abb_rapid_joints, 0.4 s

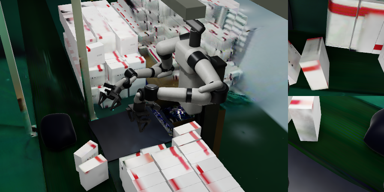R joints 20 36 0 -140 18 41 -20, 469 -123 204, 72 52 -46, 58 -81 0, 89. L joints -38 78 -25 -122 -22 -53 -80, 399 252 332, 15 4 -99, -17 99 1, 89. Camera 785 1440 1354, -28 -78 -56, -94 33 0
T_ROB_R: MoveAbsJ [19.5,36.4,0.3,-140.1,18.2,41.4,-20.5], vmax, fine, tool0;
T_ROB_R: g_MoveTo 88.6;
T_ROB_L: MoveAbsJ [-38.3,77.9,-25.3,-121.6,-22.5,-52.7,-80.2], vmax, fine, tool0;
T_ROB_L: g_MoveTo 89.0;

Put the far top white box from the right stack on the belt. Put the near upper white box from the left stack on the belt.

T_ROB_R: MoveAbsJ [33.4,49.6,36.7,-143.0,35.2,34.5,-47.3], vmax, fine, tool0;
T_ROB_R: g_MoveTo 89.9;
T_ROB_L: MoveAbsJ [-40.7,93.8,-27.0,-127.1,-16.1,-57.6,-72.3], vmax, fine, tool0;
T_ROB_L: g_MoveTo 90.0;
